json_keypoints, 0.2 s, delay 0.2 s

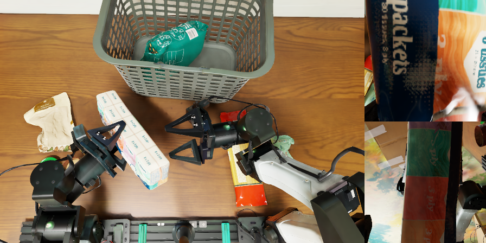R 203 30 229, -17 99 1, -32 -4 -95, 107. L 229 142 212, 75 -64 -14, 29 13 95, 70. Camera 61 29 788, 33 -4 -94, -2 -100 3
{"right": {"points": [223.6, -88.1, 227.0, 223.3, 32.7, 288.9, 183.1, 27.5, 168.5]}, "left": {"points": [139.3, 219.3, 228.9, 242.4, 147.6, 254.6, 216.6, 136.3, 169.2]}}

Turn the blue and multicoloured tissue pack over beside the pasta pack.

{"right": {"points": [226.7, -80.8, 223.2, 224.1, 40.3, 284.9, 180.3, 33.0, 165.2]}, "left": {"points": [132.2, 213.8, 224.1, 229.8, 140.1, 231.6, 215.4, 133.0, 184.4]}}
